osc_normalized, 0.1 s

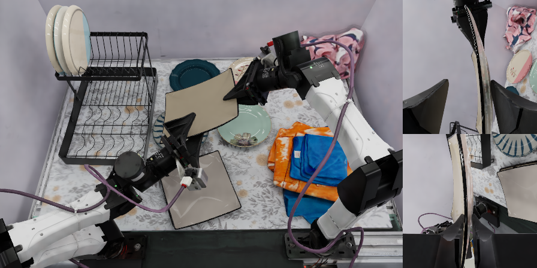R 317 -40 319, 28 76 -58, -17 -56 -81, 9. L 221 44 329, 55 -81 19, -20 -35 -91, 56. Camera -185 18 964, 52 2 -86, 0 -100 -2

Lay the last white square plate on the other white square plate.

[-0.006, 0.008, 0.007, 0.002, 0.005, 0.004, 1.00, -0.046, 0.060, -0.014, 0.001, 0.002, -0.003, -0.30]
